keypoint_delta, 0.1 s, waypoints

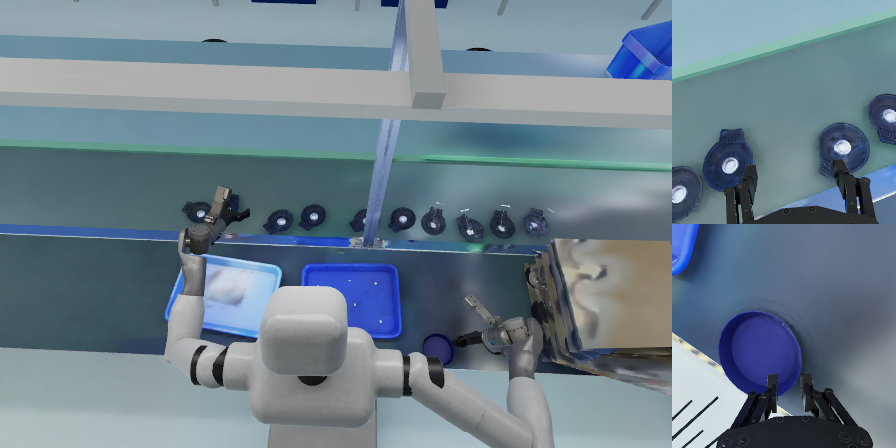R 426 1320 230, -40 91 8, 84 33 43, 22. L -353 1187 675, 23 58 78, 95 2 -30, 72. Camera 1395, 0 89 46, 100 -1 0

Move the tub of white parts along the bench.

R500500501497500499505502503
